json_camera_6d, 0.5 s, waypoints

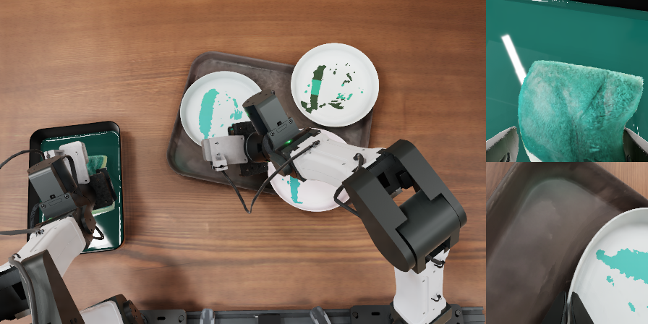R -37 -24 945, -64 4 77, -15 -99 -8, 4. L -313 37 933, -15 -30 94, 96 -27 7, 66. Camera 915, -2 -31 -95
{"right": {"position": [-0.037, -0.024, 0.945], "rotation": [-0.754, 0.162, -0.636, -0.149, -0.986, -0.075], "gripper": 0.004}, "left": {"position": [-0.313, 0.037, 0.933], "rotation": [-0.234, -0.916, -0.325, 0.960, -0.270, 0.069], "gripper": 0.066}}

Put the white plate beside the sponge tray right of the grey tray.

{"right": {"position": [-0.028, -0.023, 0.946], "rotation": [-0.761, 0.136, -0.634, -0.127, -0.990, -0.060], "gripper": 0.000}, "left": {"position": [-0.315, 0.040, 0.933], "rotation": [-0.317, -0.886, -0.338, 0.925, -0.367, 0.094], "gripper": 0.065}}
